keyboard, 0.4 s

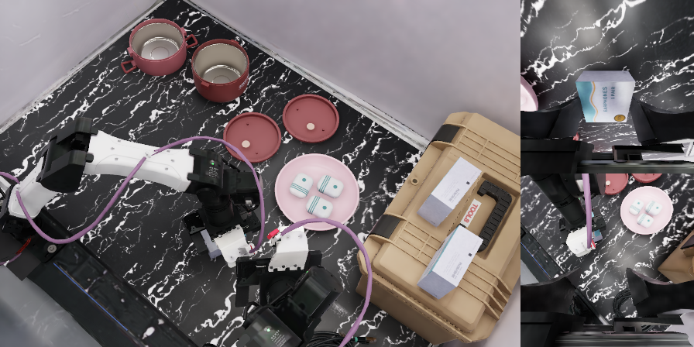R 47 944 271, -15 59 79, 99 9 12, 92. L -57 1092 416, 13 95 -27, -90 0 -43, 88. Camera 1131, 3 89 45, 100 -3 0

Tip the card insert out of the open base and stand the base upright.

L> r2 x5
